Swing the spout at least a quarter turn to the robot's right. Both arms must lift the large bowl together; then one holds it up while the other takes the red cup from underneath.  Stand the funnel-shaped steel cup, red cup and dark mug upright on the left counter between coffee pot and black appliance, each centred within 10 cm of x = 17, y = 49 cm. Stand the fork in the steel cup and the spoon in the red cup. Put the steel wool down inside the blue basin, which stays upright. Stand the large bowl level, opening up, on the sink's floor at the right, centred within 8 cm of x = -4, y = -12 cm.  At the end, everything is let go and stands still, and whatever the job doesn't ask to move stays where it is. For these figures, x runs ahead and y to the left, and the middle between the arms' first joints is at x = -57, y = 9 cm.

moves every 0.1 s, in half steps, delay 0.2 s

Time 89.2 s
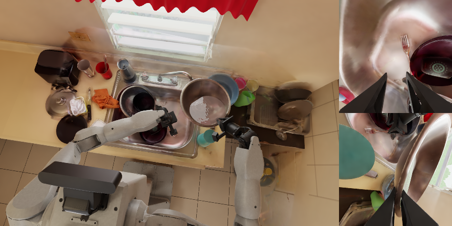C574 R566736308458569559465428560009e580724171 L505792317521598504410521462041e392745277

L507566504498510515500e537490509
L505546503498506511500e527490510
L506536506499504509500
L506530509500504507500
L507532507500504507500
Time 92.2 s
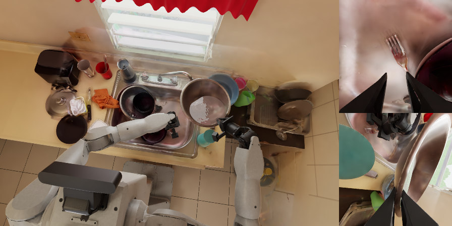C574 R566736308458569559465428560009e580724171 L505818316501600500403501474041e405744277

L484502495
L488504497
L488504497
L488504497
L489504498
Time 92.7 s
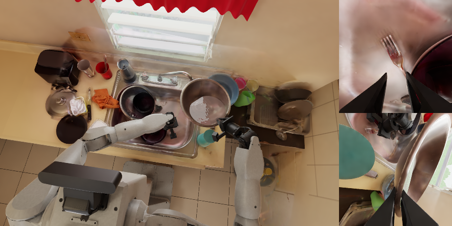C574 R566736308458569559465428560009e580724171 L503818316502600500403501474041e402744277

L492504497
L492504497
L492504497
L494504499
L496504500
hold
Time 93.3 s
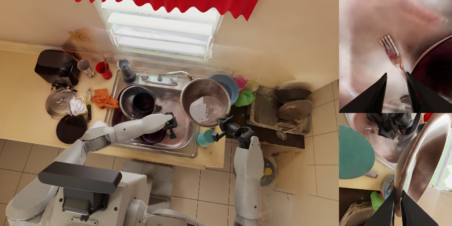C574 R566736308458569559465428560009e580724171 L502818315501600500403501474041e401745277

hold
L496502500
L492502497
L488502497
L483502497
L489500498
L491500499
L494500499
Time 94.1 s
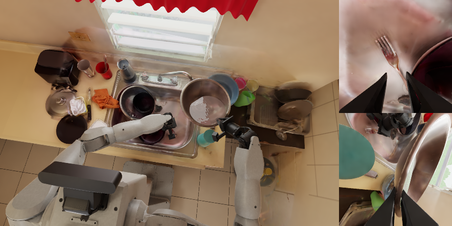C574 R566736308458569559465428560009e580724171 L500818315501600499403501474041e399745277

hold
hold
hold
hold
L505498496500496500500
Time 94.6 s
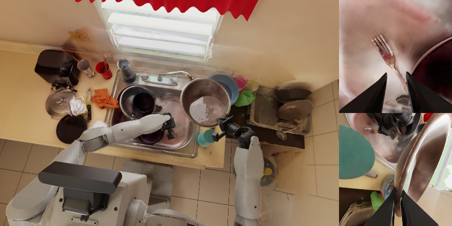C574 R566736308458569559465428560009e580724171 L498819314501600499403501474041e398745276

L510498492500492500500
L520500482498482499500
L530500474498472499500
L541500464498464496500
L547498461498462496500
L545504465499466497500
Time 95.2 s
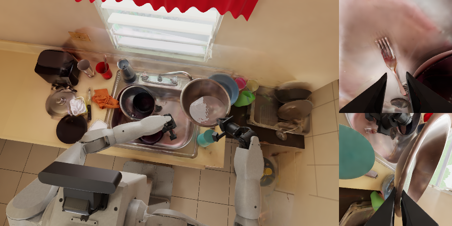C574 R566736308458569559465428560009e580724171 L500819312500600499409499458041e400747274

L539510470499470497500
L526506481499484497500
L518512490499492497500
L514516497501496498500e511498502
L511516502501496498500e510496504
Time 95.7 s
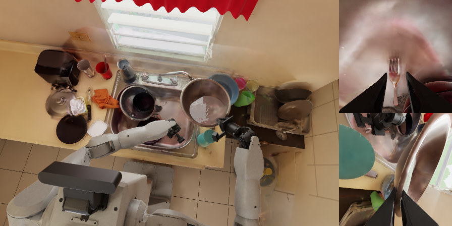C574 R566736308458569559465428560009e580724171 L507821304501600497422499437041e406750267

L507510500
L511508502
L511510502
L511504502
L510504499
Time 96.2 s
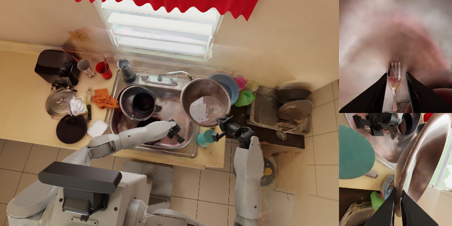C574 R566736308458569559465428560009e580724171 L507826305501600498424499435041e407750267

L510508499
L509510501
L509510501
L509510501502500497460
L511510502502500497460
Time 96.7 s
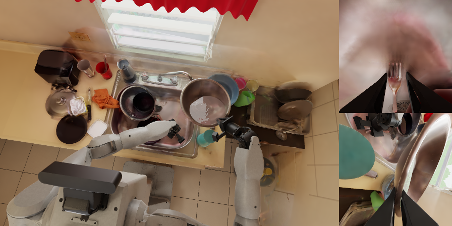C574 R566736308458569559465428560009e580724171 L507826305500600497424498435041e408750267

L503510495500500500472
L501508494500502500475
L499508494500502500475
L501510494500500500475
L500508496
L499508494
L499508494
L499508494
L499508494
L499508494
L499508494
L500508496
L500508496
L499506494
L499508494
L499508494
L498508496
L499500497
L500494496
L503474499
L508454503
L516422512
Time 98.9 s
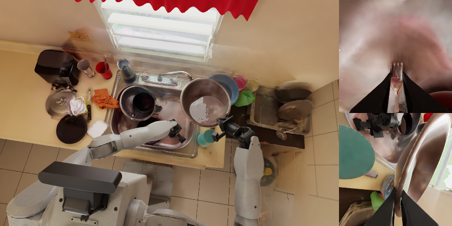C574 R566736308458569559465428560009e580724171 L509826305502600498424500435025e409750267

L528396520
L529388525
L529392525503502495490e502464553
L521420520e501466548
L513442517
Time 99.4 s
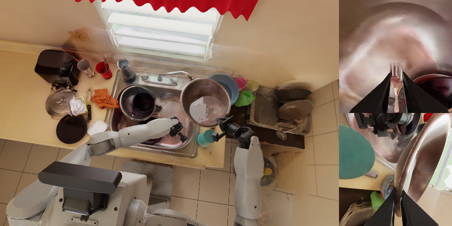C574 R566736308458569559465428560009e580724171 L511810305501600497424498435025e408747272

L507466516
L503484507
L504488505
L505488503
L507488504
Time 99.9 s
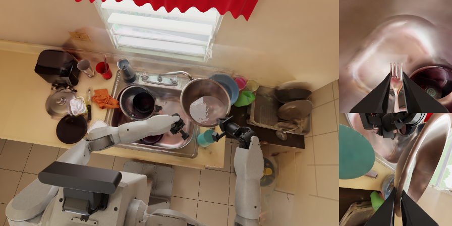C574 R566736308458569559465428560009e580724171 L512802307501600497423499436025e408743277

L507488504
L506490501
L503494502
L502494504
L501496503
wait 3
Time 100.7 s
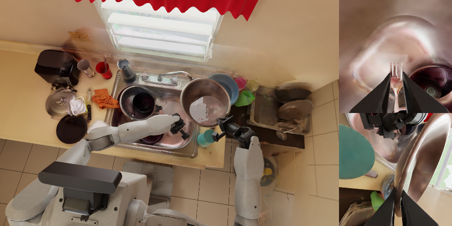C574 R566736308458569559465428560009e580724171 L513801307502600498423500436025e408743278

hold
L497488501501498498490
L493476503503496495490
L486448508505494489490
L474430512505490484490e439484530
L464408516507488481490e424478535
L459392524510486480490
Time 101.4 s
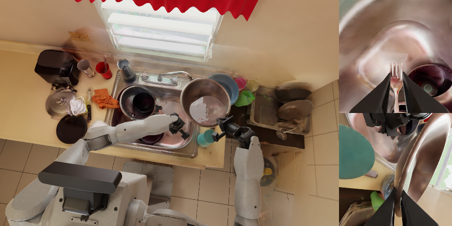C574 R566736308458569559465428560009e580724171 L512793307507600499426505433025e404743279

L458384526511486479490
L459388517509486477490
L447404517508486476490
L436416524508486476490e416490500
L429444527506488483490e414494491
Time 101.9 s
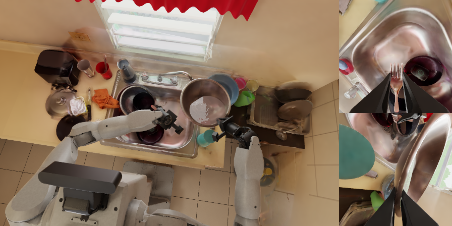C574 R566736308458569559465428560009e580724171 L504766312526596509437524426025e387739284

L428466529506490487490
L434474527504490486490
L459488510501496491490
L457490509503496492490
L449482518505494489490
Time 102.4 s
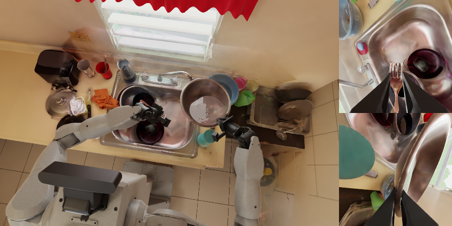C574 R566736308458569559465428560009e580724171 L489752319539590517449536422025e370738281

L436472524504492486490
L447490521503494492490
L450492516503494492490e465516462
L448482515503494488490e465518455
L440476517502492485490
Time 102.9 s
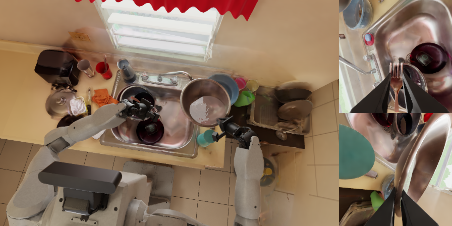C574 R566736308458569559465428560009e580724171 L477746325546586523458544421025e358739276

L453494511500494493490
L452490517503494492490
L449478522505494489490
L437474522504492486490
L450492516503494492490
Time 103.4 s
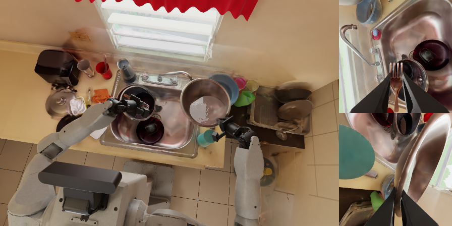C574 R566736308458569559465428560009e580724171 L466740330554580528467550420025e350741268

L454492514503494492490
L451484514502494489490
L439472523504492486490
L451488519503494492490e475502468
L456492515503494492490e479504466
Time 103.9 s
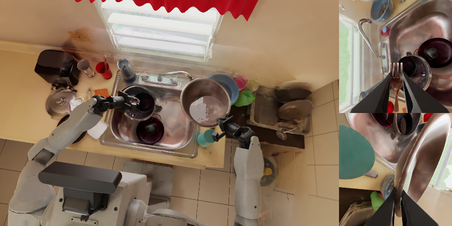C574 R566736308458569559465428560009e580724171 L453733336560572534478556420025e341740260

L454484514503494488490
L442476521504492486490
L455486517503494492490
L458490514501496491490
L451482519503494488490
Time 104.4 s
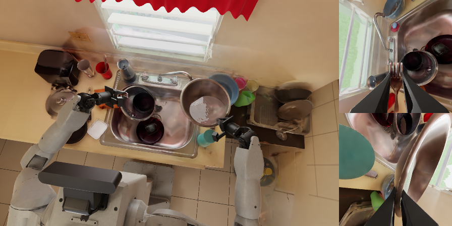C574 R566736308458569559465428560009e580724171 L440727342564565541489561421025e335740253

L435476528505490484490
L456490518503494492490
L461496518499492490490
L453490527500488486490
L444484534501486484490
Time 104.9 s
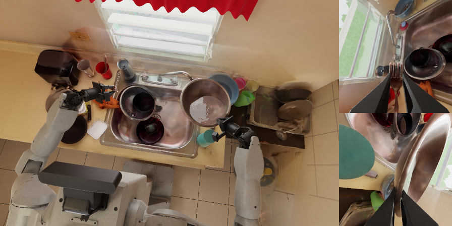C574 R566736308458569559465428560009e580724171 L429721347567557547500564423025e331740247

L445494539498482485490
L450496542497480482490
L459498536496482483490
L457500539496480483490
L456498545494476482490
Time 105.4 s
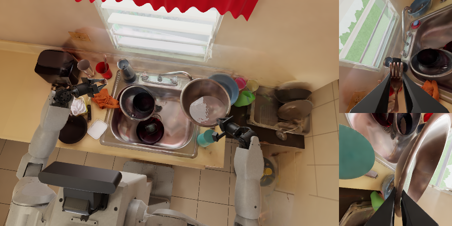C574 R566736308458569559465428560009e580724171 L416717357567548557519563425025e332742243

L461498540496480483490
L460500541494480482490
L454496547495478481490
L460496541496480483490
L459498543496480483490
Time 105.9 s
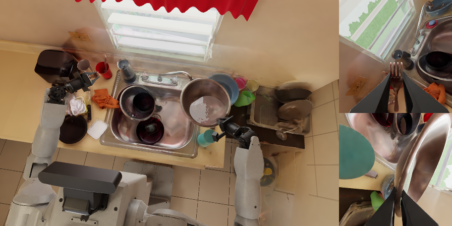C574 R566736308458569559465428560009e580724171 L405716367562541567541556428025e338746242

L457494546495476481490
L459492543498480485490
L461494544496480483490
L456494548495478481490
L459490543497478482490
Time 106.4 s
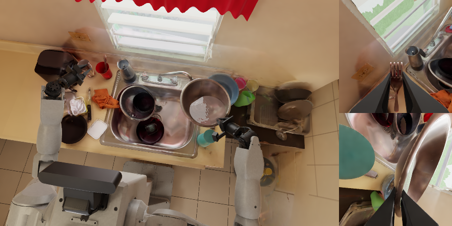C574 R566736308458569559465428560009e580724171 L394715378553536577561546436025e345750244

L462492542498480485490
L457494546497478482490e532504524
L459494543496480483490
L457492544496480483490
L456492548497478482490
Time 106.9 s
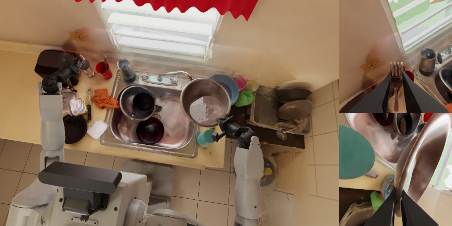C574 R566736308458569559465428560009e580724171 L383713389542532585578535448025e353752249

L462490542499480483490
L464494543497480482490
L458494549495476481490
L463494545496480483490
L472496549497480482490
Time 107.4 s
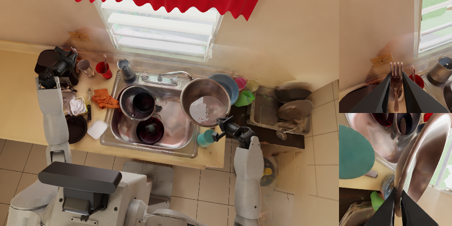C574 R566736308458569559465428560009e580724171 L371712399530529591590522463025e361752257

L471500558498476480490
L479504548496480483490
L497522543497486486490
L495538546500484486490
L495538535497488489490
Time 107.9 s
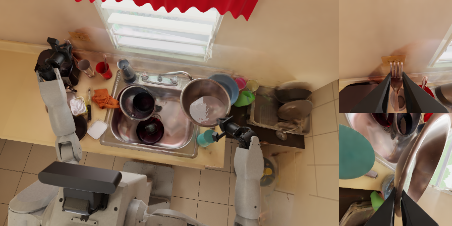C574 R566736308458569559465428560009e580724171 L363712411516529594598507481025e373750267

L509552520498496492490
L505556510500496496490
L499560509499494497490
L503578502
L506576499
